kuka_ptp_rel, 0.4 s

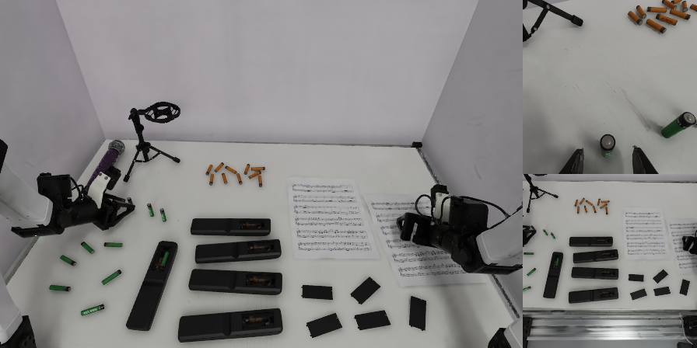R joints -2 98 24 39 -5 8, 378 -401 32, 81 5 -58, 5 99 16, 94. L joints 10 112 41 32 39 25, 427 370 31, 70 -51 -50, -58 -82 4, 40. Camera -176 7 670, 76 0 -65, 1 -100 2

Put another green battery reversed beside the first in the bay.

L: PTP_REL {A1 -0.18, A2 0.70, A3 -0.38, A4 1.33, A5 -0.10, A6 -0.10}
L: GRIP(40.0)
